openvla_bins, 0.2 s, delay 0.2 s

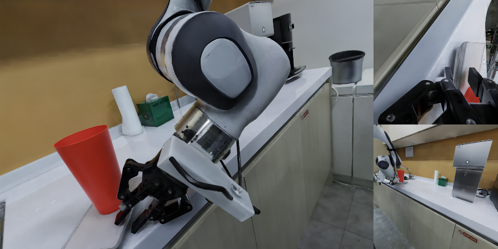R -95 159 316, -64 76 12, -75 -60 -28, 25. Camera 241, -25 -92 -30

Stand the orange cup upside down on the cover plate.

136 111 125 111 142 138 204
